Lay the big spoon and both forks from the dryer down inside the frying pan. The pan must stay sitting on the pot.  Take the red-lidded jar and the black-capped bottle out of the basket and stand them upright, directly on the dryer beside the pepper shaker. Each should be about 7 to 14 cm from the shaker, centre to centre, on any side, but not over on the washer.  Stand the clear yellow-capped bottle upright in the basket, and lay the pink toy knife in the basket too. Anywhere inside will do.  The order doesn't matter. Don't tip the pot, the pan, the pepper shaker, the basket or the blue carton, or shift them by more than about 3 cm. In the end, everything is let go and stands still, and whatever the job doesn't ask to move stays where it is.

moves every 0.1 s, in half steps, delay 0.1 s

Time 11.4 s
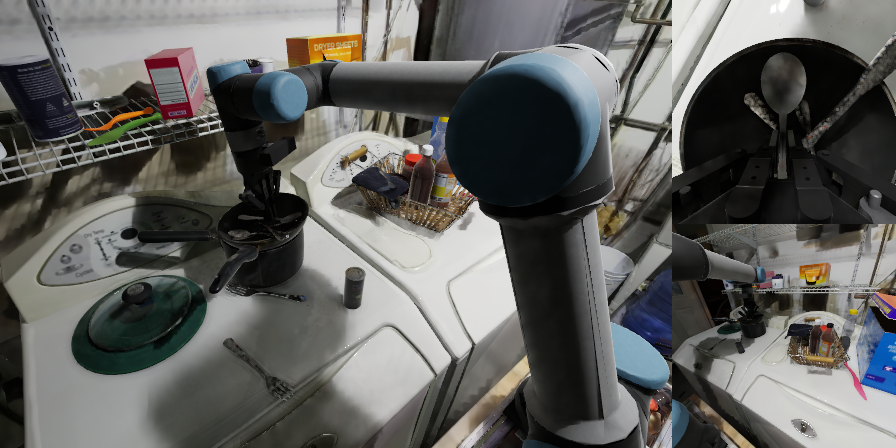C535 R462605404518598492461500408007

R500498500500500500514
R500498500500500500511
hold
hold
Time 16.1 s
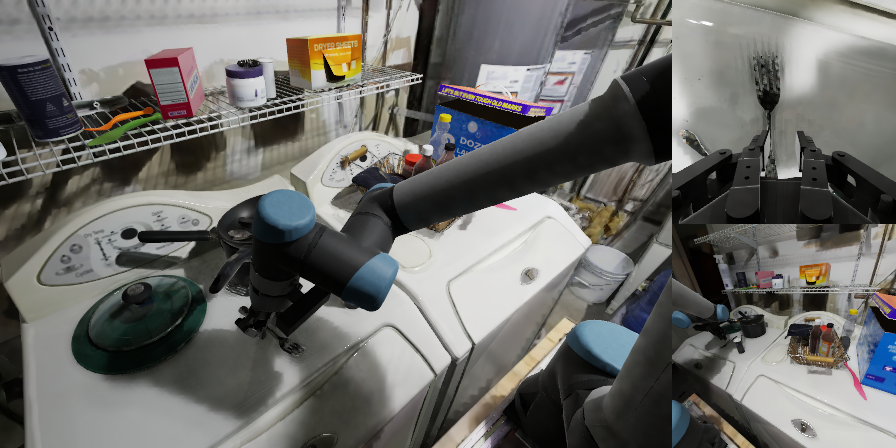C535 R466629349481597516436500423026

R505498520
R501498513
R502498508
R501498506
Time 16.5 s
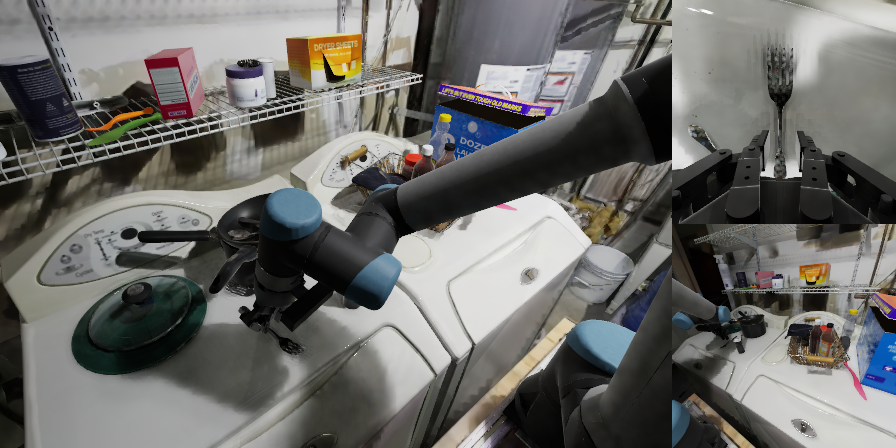C535 R467629352479596517436500423026

R500498504
hold
hold
hold
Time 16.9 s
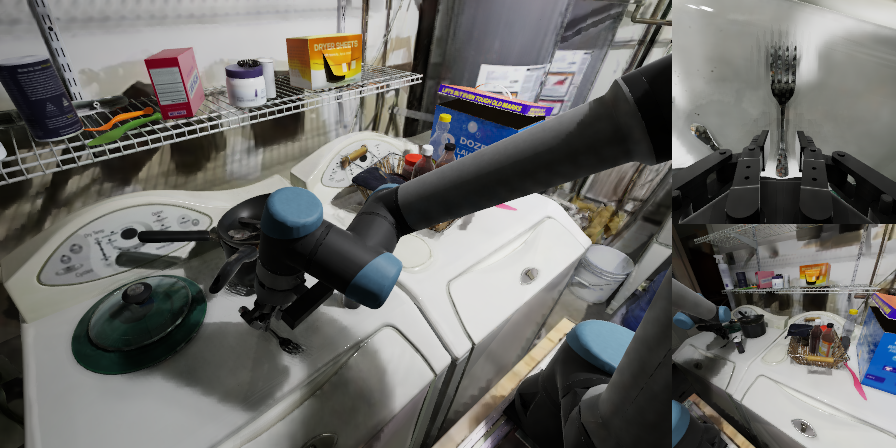C535 R467629352479596517436500423026

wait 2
R502512499
R504526498
R501536502
R497544504
R495540504
R495536504
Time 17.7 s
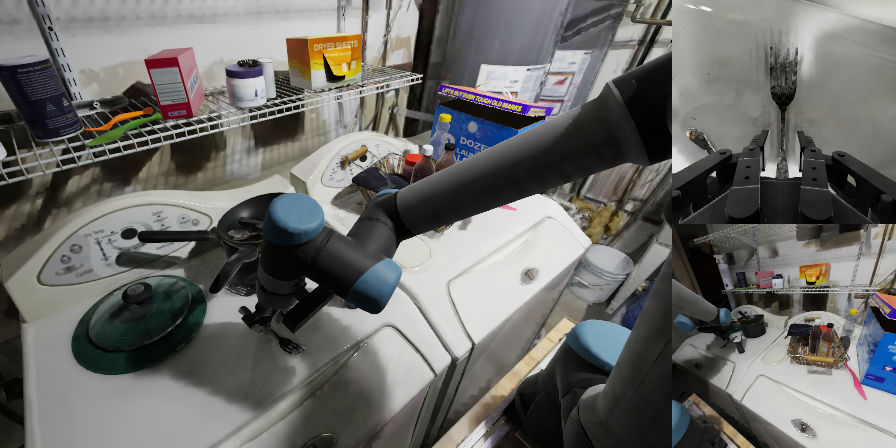C535 R467632352479596517436500423026

R497526504
R499518503
R498512501
R500510500
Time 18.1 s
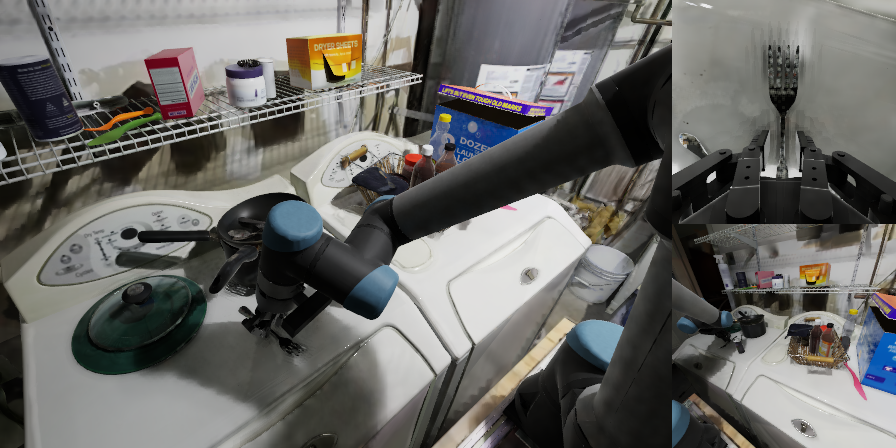C535 R466635353479596517436500423026

R500508500500500500475
R502504499500500500475
R500502500500500500475
hold
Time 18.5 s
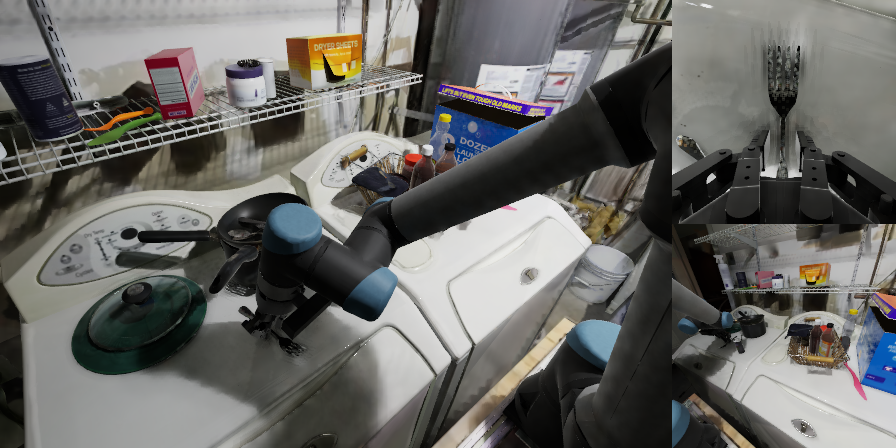C535 R466636353479596517436500423017

R500492500500500500483
R500486500500500500495
R503472496500500500495
R505460496500500500495
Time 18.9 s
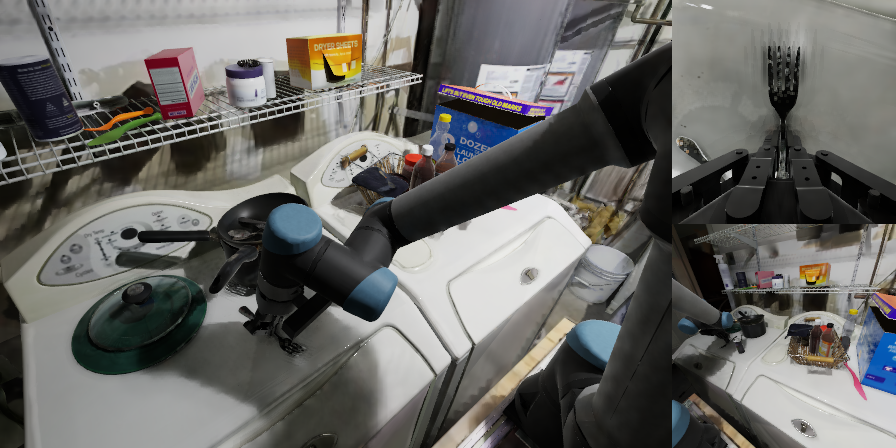C535 R467636353479596517436500423005

R505452496
R506450493
R503458496
R501468497
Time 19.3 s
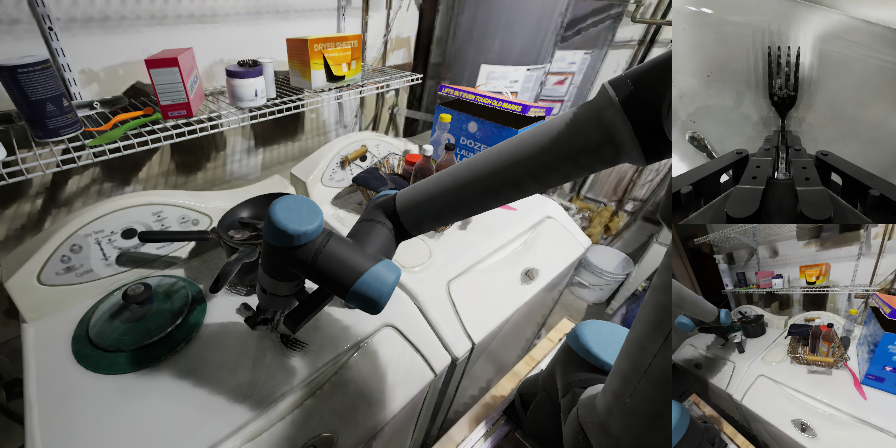C535 R468632352479596517436500423005

R499478498
R497484499
R497488499
R497490499
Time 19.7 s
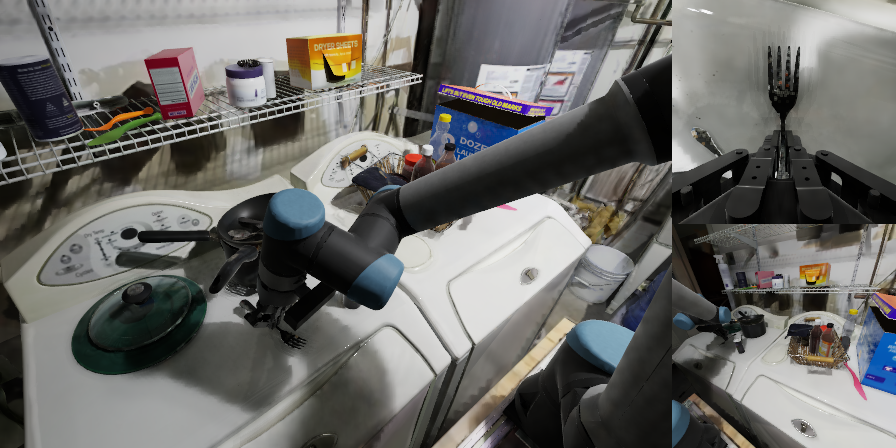C535 R468630352479596517436500423005

R497492499
R499496498
hold
hold
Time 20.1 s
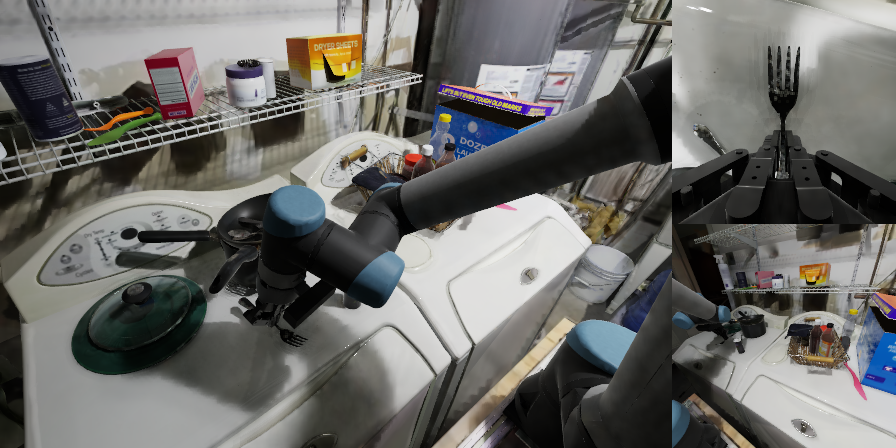C535 R468628352479596517436500423005

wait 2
R506488495499494498495
R515474491498488496495
R532442483496474491495
R545416479494462487495
R563380484494456487495
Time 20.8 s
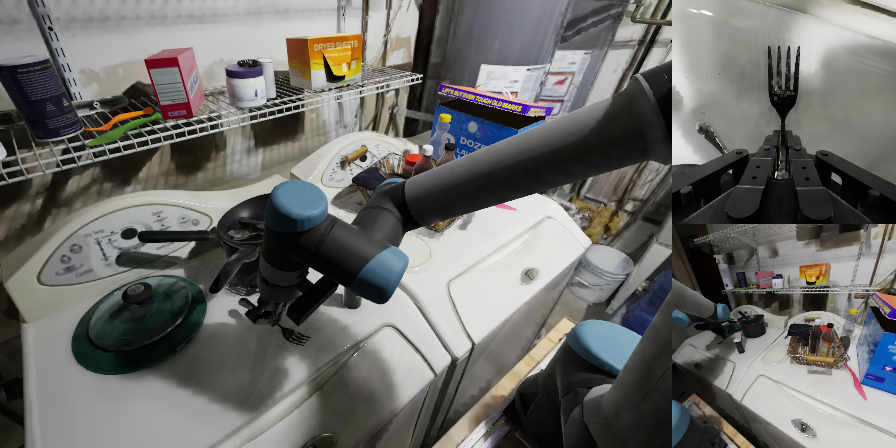C535 R469625351480597516440500420005

R579350489494456487495
R590334504495464489495
R598326516497474493495
R582338543497484495495
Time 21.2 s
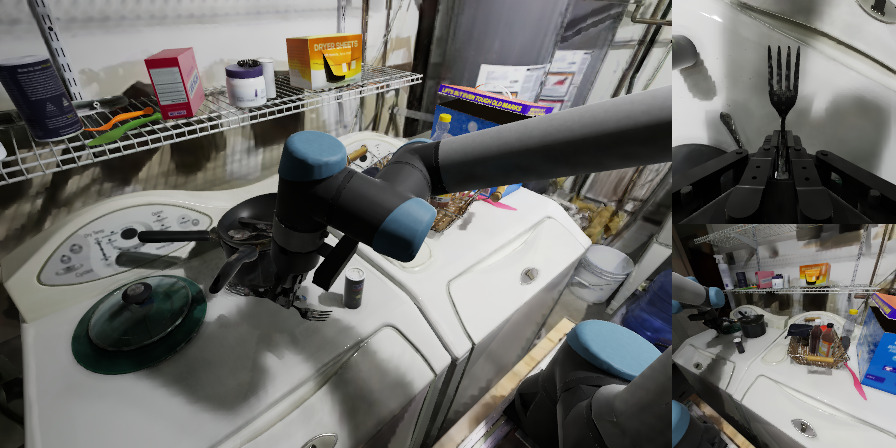C535 R478609349483598510455501411005

R565352567498490496495
R524382603499492498495
R489406631499494498495
R444440659499494498495
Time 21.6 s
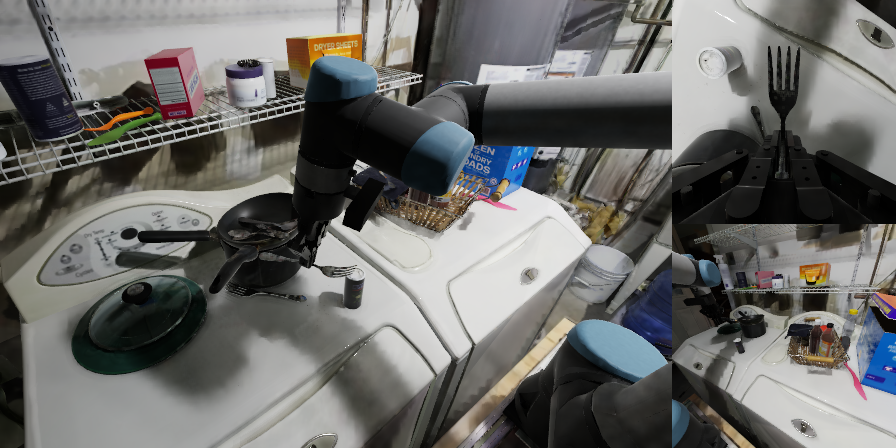C535 R485591356484598508460501408005

R410468679499494498495
R384494691499492498495
R370510698498492496495
R375528689497488495495
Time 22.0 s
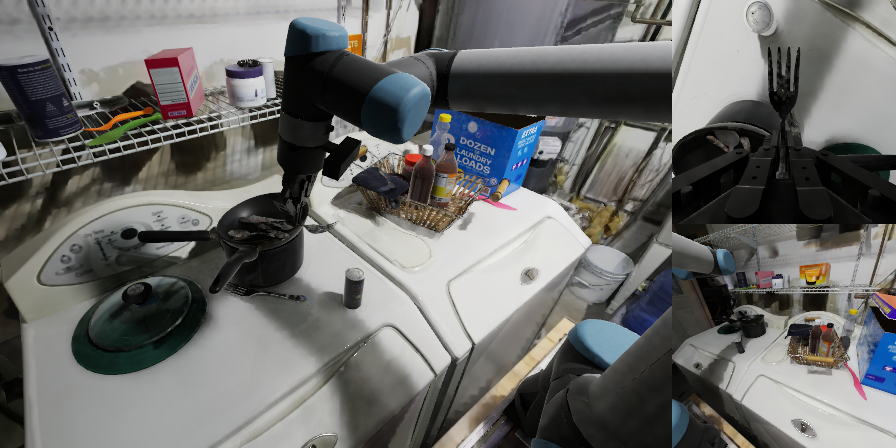C535 R476585376484598508463502407005

R383542679497482493495
R413564645495468489495
R439582615493456486495
R467582575494458487495
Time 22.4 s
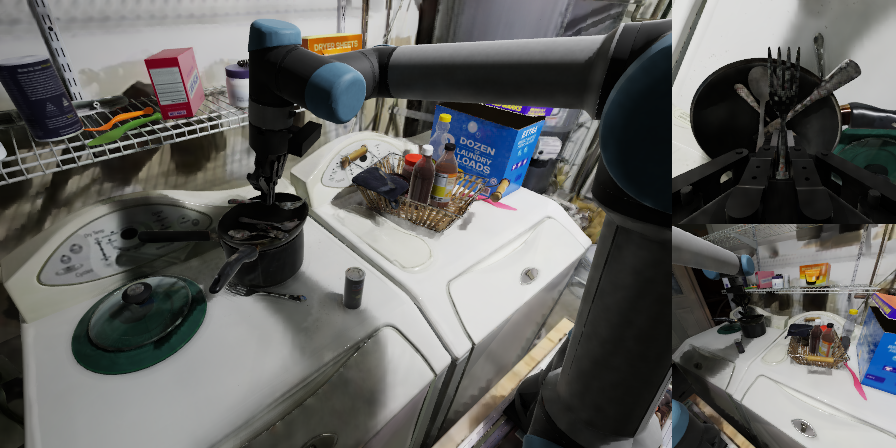C535 R462589397486599506470502405005

R488578545494464487495
R496566524494476492495
R501554513496486495495
R502538508496492497495
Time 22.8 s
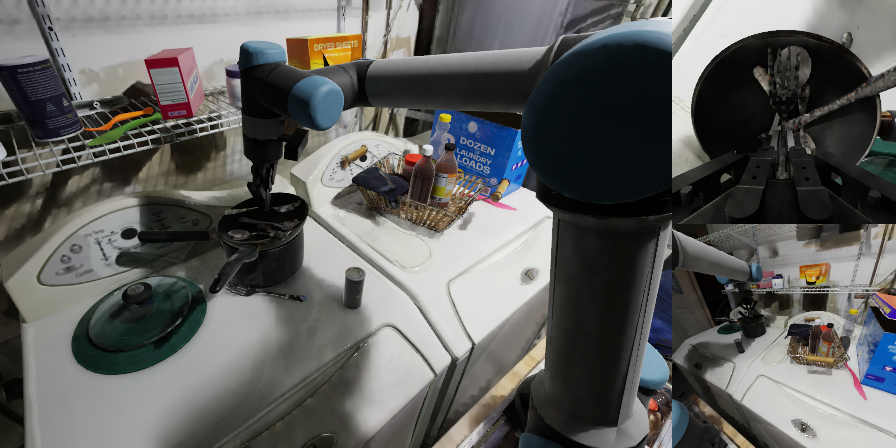C535 R459597404491600502486501401005

R503528505
R503518505
R502514504
R502512504
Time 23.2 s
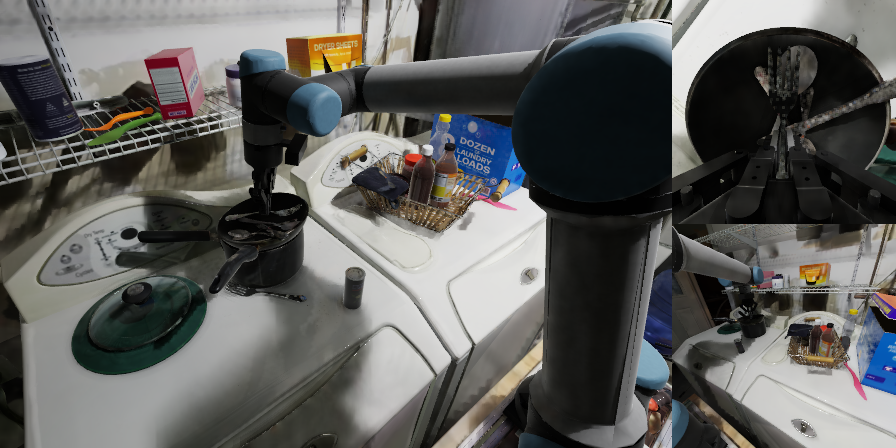C535 R459600404491600501488500401005

R502510504
R502510504
R502506504
R501504502
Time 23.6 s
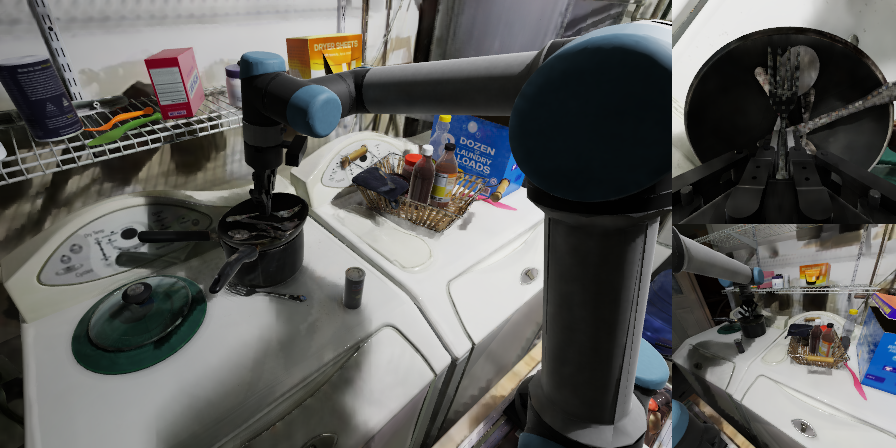C535 R459601404491600501488500401005

hold
hold
hold
R500498500500500500514
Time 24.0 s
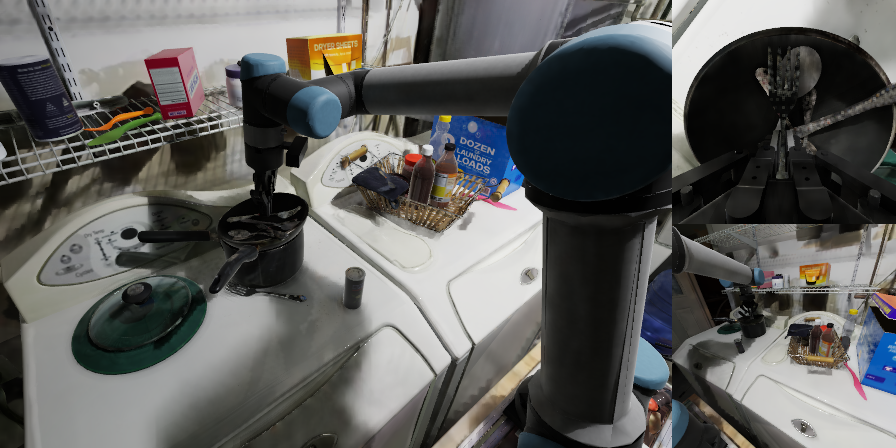C535 R459602405492600500488499401005

R500498500500500500514
R500498500500500500514
R500498500500500500514
R500498500500500500510
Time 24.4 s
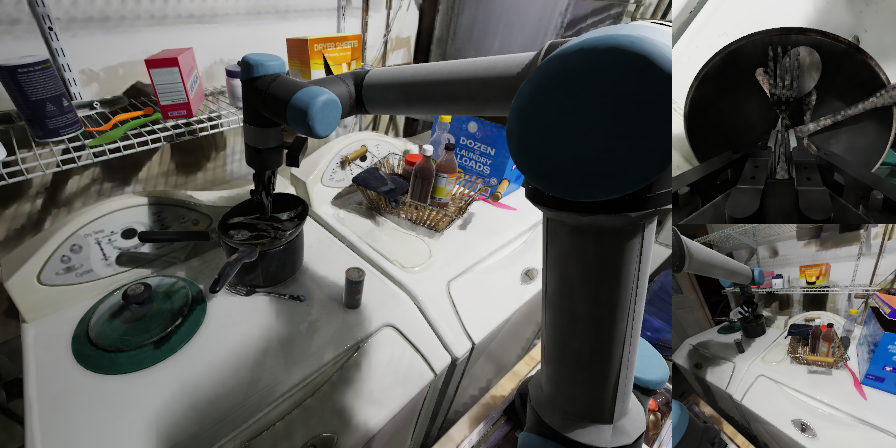C535 R459602405492600500488499401014

hold
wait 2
R505482497503502505500
R508466494505502511500
R530448479507504519500
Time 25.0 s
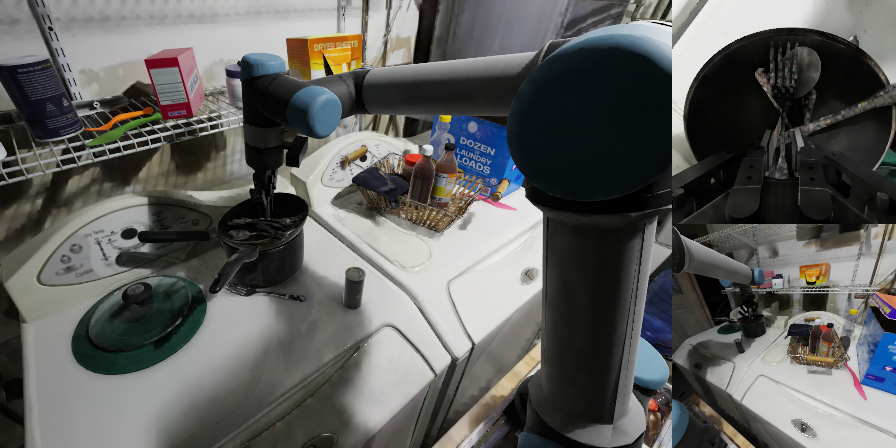C535 R459601404491600500488499401019

R550436465510506526500
R581430442511508532500
R607428421513508538500
R627452398512510541500
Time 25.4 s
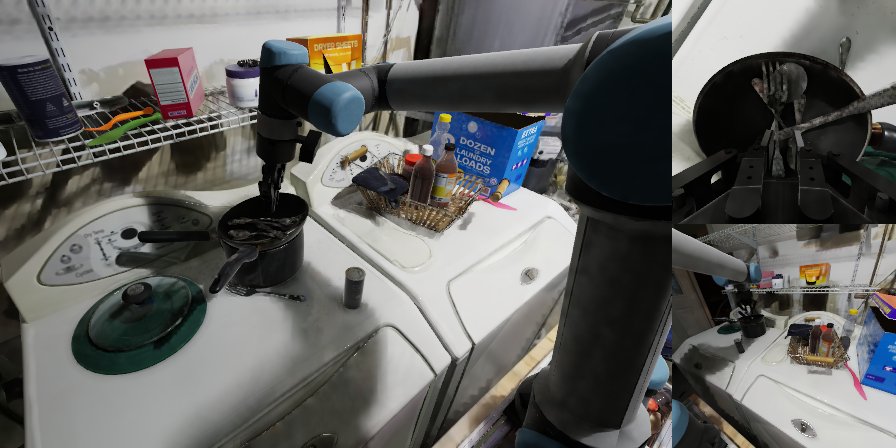C535 R465594401482598504486502401019

R640478384514510544500
R634510382513508542500
R625534384514508540500
R591568398513508536500
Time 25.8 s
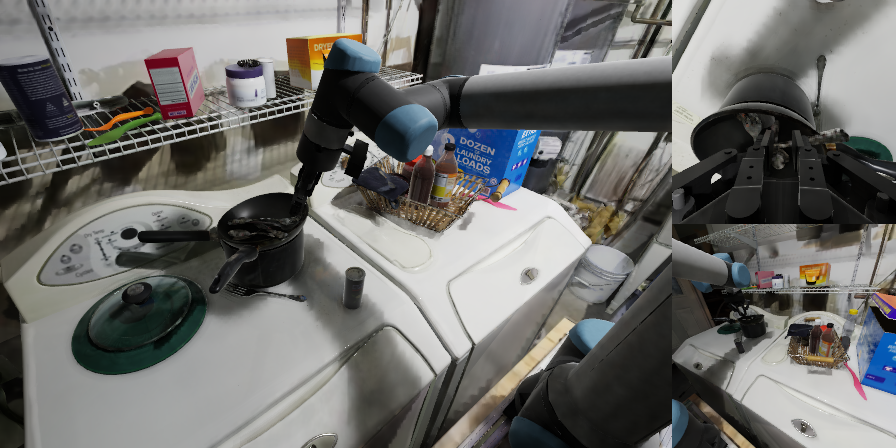C535 R480590388465593510482504402019

R559592410511508532500
R512622430508506523500
R474642448505504515500
R441648468502502510500
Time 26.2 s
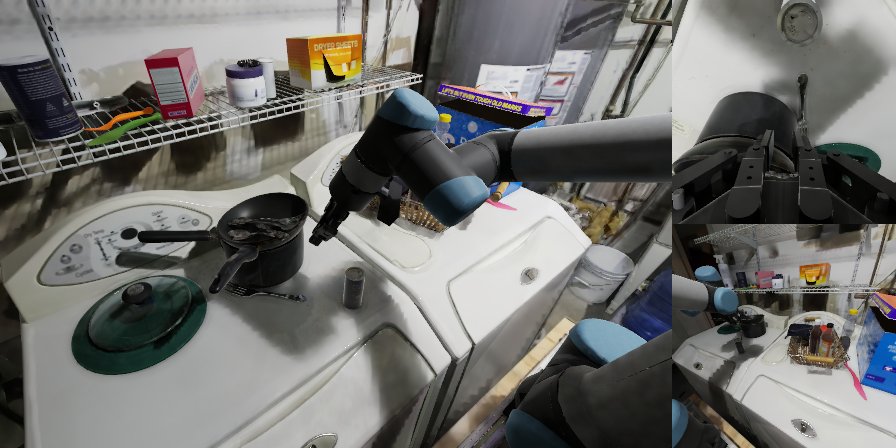C535 R488600378454587516478506403019

R420650480
R418634490
R422620495
R438594496
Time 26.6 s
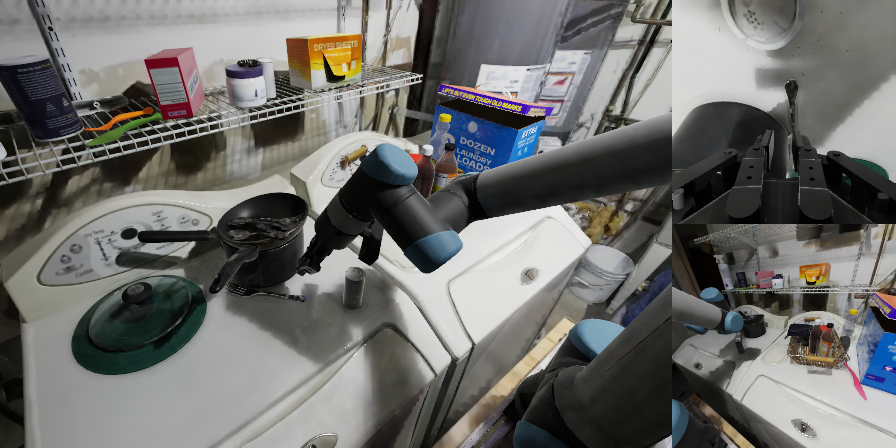C535 R480617375451585517477506403019

R452574496
R468548497
R479528499
R488514499
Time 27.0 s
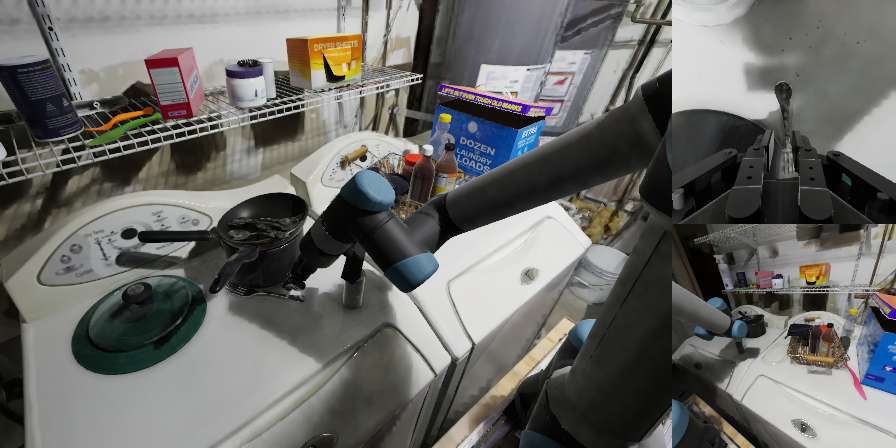C535 R473627375451585517477506403019

R495506498
R496502497
hold
hold
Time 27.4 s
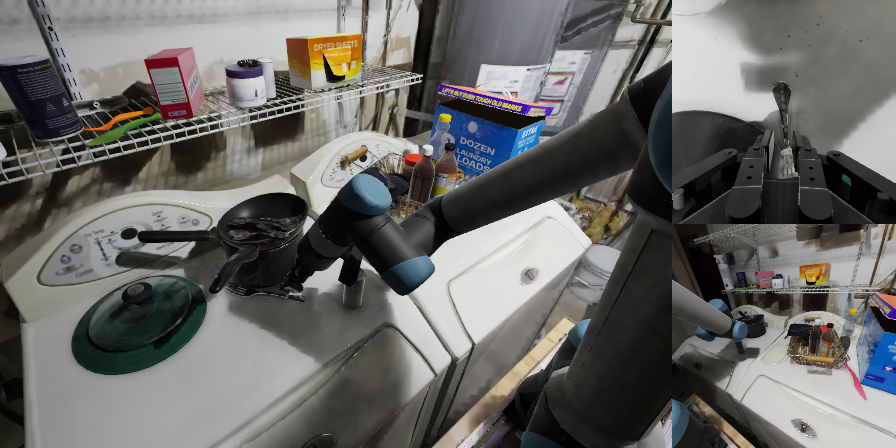C535 R472628375451585517477506403019

hold
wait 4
R492510502
R482518504500496500500
R476528505
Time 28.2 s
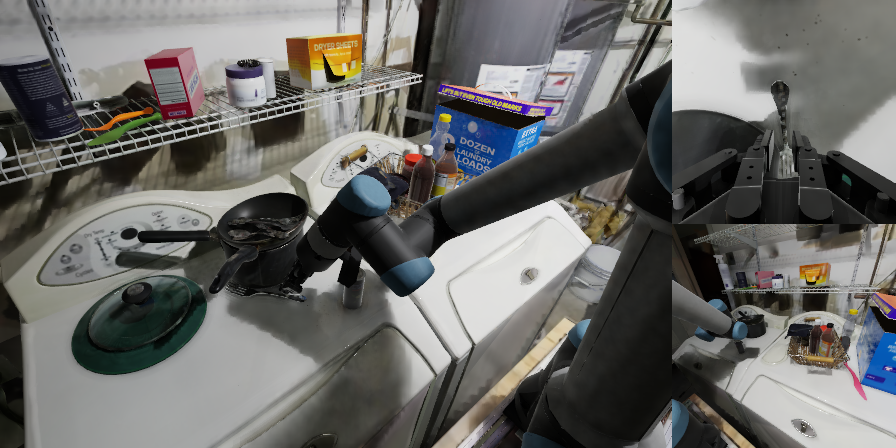C535 R472629375451585517477506403019

R472534506
R474532506
R478530506
R484524503
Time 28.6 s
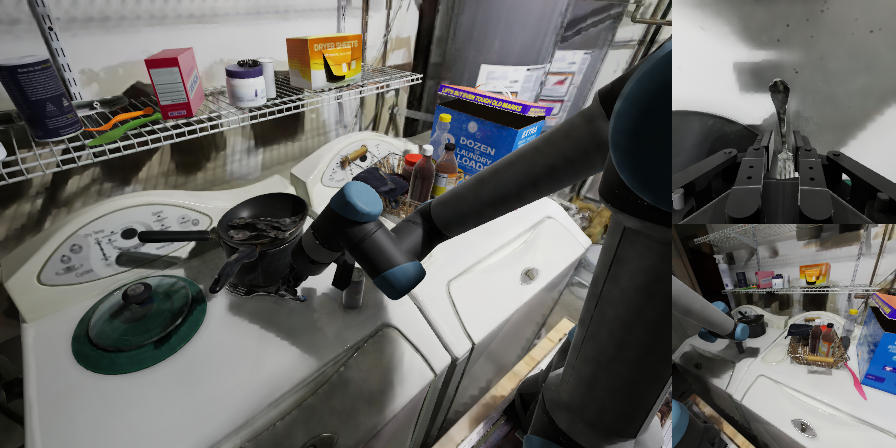C535 R469632375451585516478506403019

R486520504
R492514502
R495508503
R496504502
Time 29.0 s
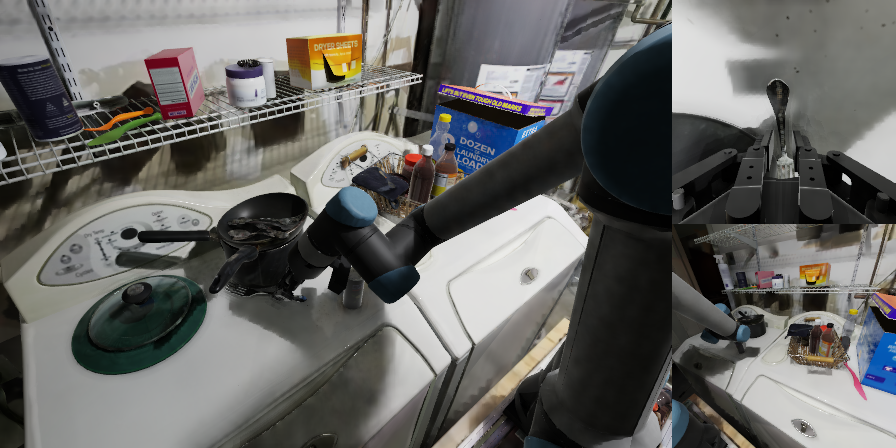C535 R467635376450585516479506402019

hold
R498500501500500500481
R500500500500500500481
R500500500500500500481
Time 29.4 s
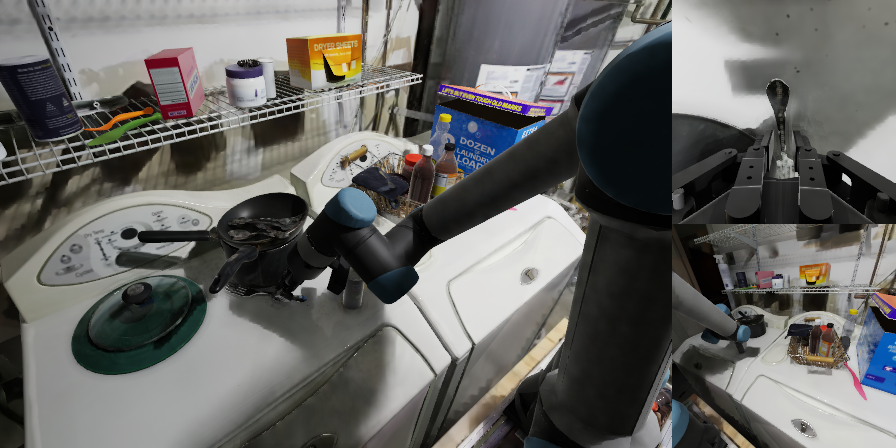C535 R467635376450585516479506402019

hold
R502496499500500500489
R504492498500500500493
R510482498500500500493
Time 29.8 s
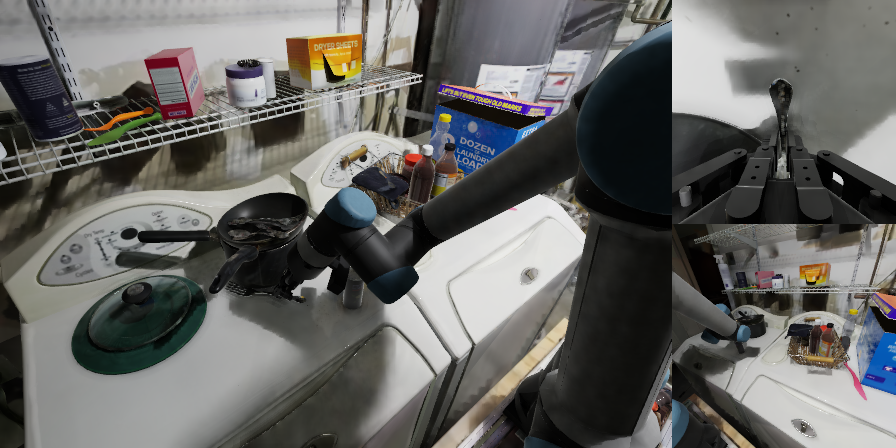C535 R467635376450585516479506402007

R515472495500500500493
R522462494
R527456492
R523464493
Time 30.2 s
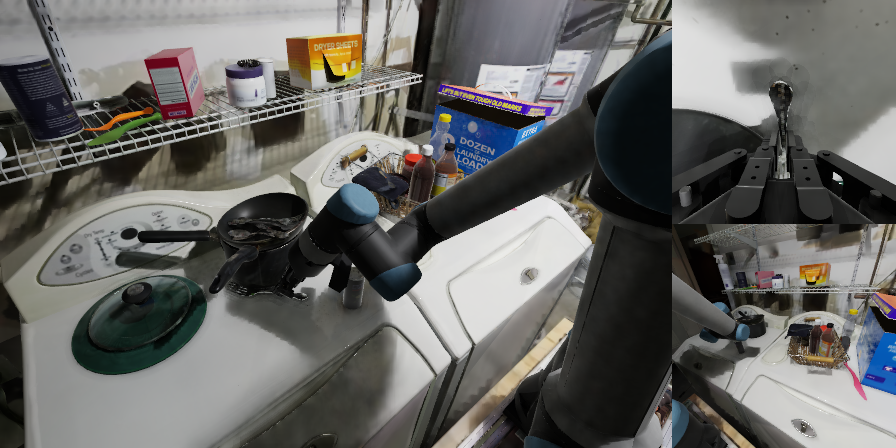C535 R468632375450585516479506402007

R520476495
R514486498
R510494498
R506498499
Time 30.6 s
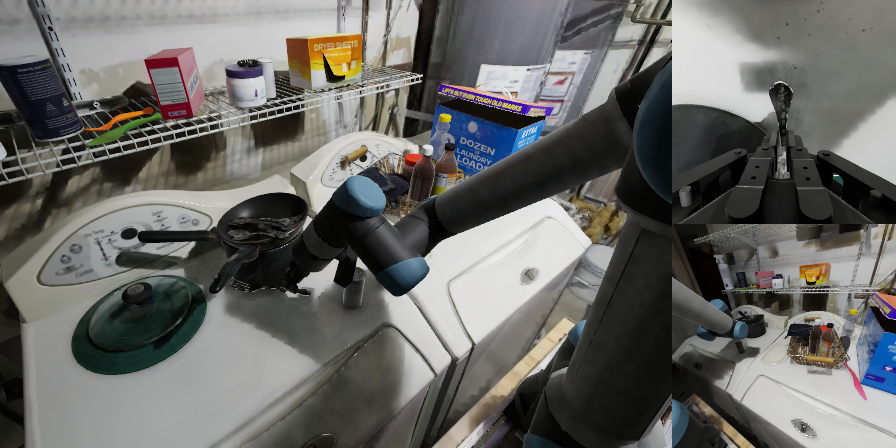C535 R470629375450585516479506402007

R506498499
R504500500
hold
hold
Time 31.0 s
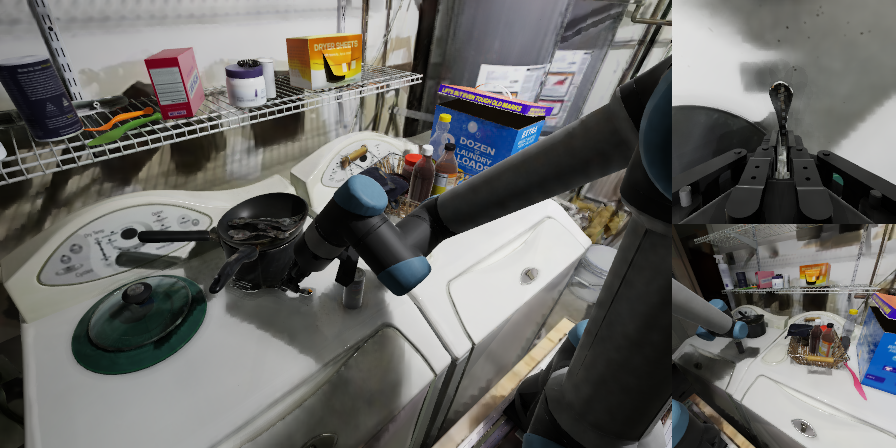C535 R471628375450585516479506402007

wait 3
R510492493
R523486487
R538476478
R553468471
R571456458
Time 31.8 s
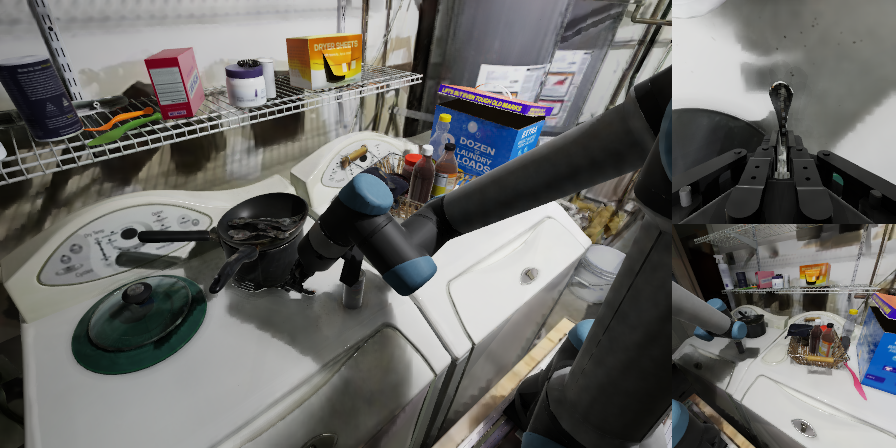C535 R473627373450585516479506402007

R588446448
R609432440499502498493
R626422434
R641404443498506496493
